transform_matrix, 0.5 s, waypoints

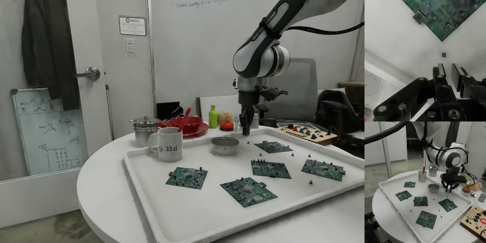R 699 -106 50, 2 0 -100, -47 88 -1, 13. Camera 129 497 305, 84 -47 -25, -49 -87 -2
matrix: -0.882 -0.472 0.016 0.699 -0.472 0.882 -0.003 -0.106 -0.013 -0.010 -1.000 0.050; gripper: 0.013

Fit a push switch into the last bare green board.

matrix: -0.875 -0.484 -0.008 0.698 -0.484 0.875 -0.003 -0.109 0.008 0.001 -1.000 0.028
